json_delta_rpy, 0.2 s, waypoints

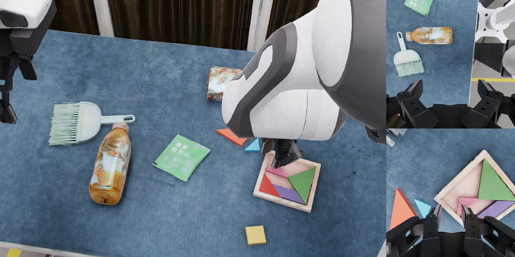R 452 -158 42, -1 5 -100, -81 -58 -2, 32. L 321 254 296, -4 -2 -100, -100 -5 4, 85. Camera -90 -79 820, 60 10 -80, 16 -99 0

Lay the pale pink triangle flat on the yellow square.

{"right": {"position": {"x": -13.6, "y": -9.8, "z": 19.2}, "rotation": {"roll": -0.7, "pitch": 0.4, "yaw": -12.9}, "grip": 0.44}}
